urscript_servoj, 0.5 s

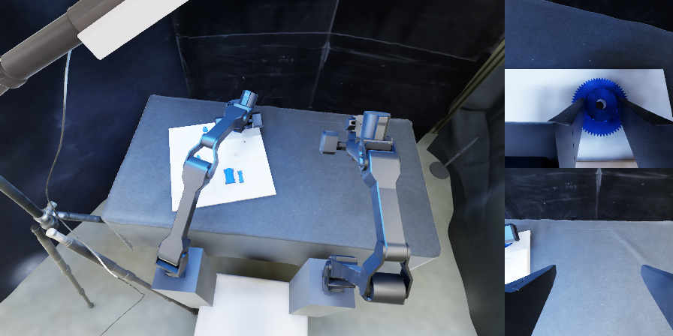R joints 1 71 74 -44 -1 1, 357 -246 285, 77 2 -64, 1 -100 -2, 86. L joints -18 142 120 -37 -19 -28, 584 118 43, 56 16 -81, 27 -96 0, 29. Camera -168 7 952, 51 3 -86, 8 -100 2
servoj([0.0127, 1.2322, 1.2979, -0.7607, -0.0089, 0.0138]) # right
rq_move(0) # right
servoj([-0.3149, 2.4810, 2.1009, -0.6527, -0.3294, -0.4919]) # left
rq_move(169) # left

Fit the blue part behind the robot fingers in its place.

servoj([-0.1261, 2.1453, 1.6177, -0.4588, -0.2330, -0.3260]) # left
rq_move(255) # left
